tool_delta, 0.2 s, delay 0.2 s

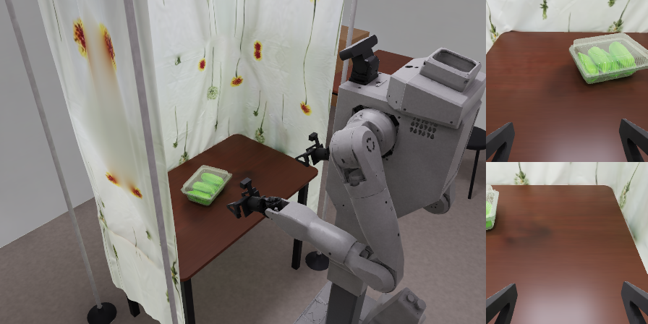R 287 1126 1707, -71 40 58, 64 1 77, 89. L -27 1110 1342, -70 36 62, 66 0 75, 89. Base. Head 0 31. Camera 1317, 0 56 83, 100 0 0

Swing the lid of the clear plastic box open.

R500500500 L500500500500500500499 B520502496
